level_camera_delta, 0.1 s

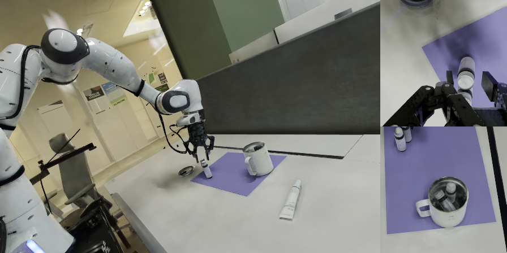R -79 327 864, -20 98 -7, 97 21 15, 43. Camera 407, -8 19 98, 92 39 0

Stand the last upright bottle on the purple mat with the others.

R500497500500500500501
